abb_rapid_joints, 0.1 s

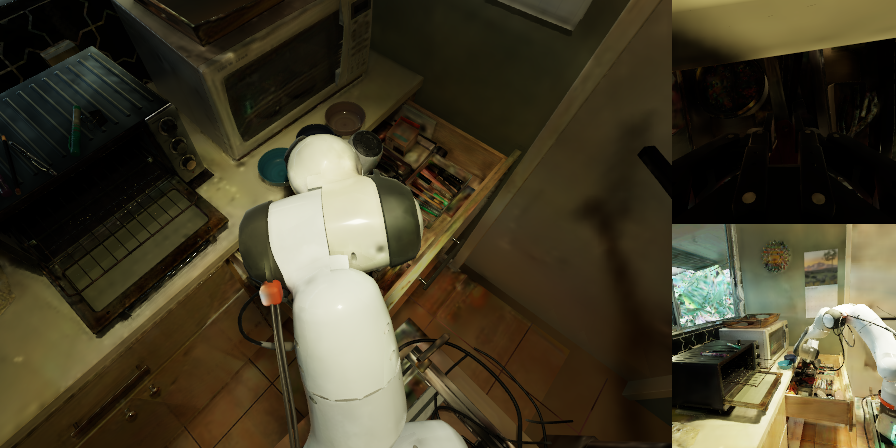R joints -26 41 -11 -107 49 158 -77, 544 -406 108, 31 -2 -95, -2 -100 1, 21. Camera 78 -5 1027, 37 -32 -87, -65 -76 -1
MoveAbsJ [-26.0,41.3,-11.0,-106.6,48.8,157.5,-76.5], vmax, fine, tool0;
g_MoveTo 21.4;

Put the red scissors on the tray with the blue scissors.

MoveAbsJ [-27.2,45.5,-9.9,-101.8,49.9,157.1,-76.8], vmax, fine, tool0;
g_MoveTo 0.3;
